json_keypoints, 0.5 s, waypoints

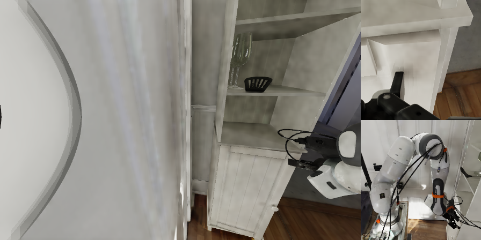R 514 21 313, 77 -31 -56, -36 -93 2, 88. Camera 122 561 704, 92 1 -38, 0 -100 -3
{"arm": {"points": [421.7, 58.2, 379.8, 533.5, 71.7, 311.8, 494.6, -29.3, 313.8]}}

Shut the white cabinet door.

{"arm": {"points": [445.0, 51.7, 375.0, 557.2, 68.0, 308.1, 519.9, -33.5, 308.3]}}
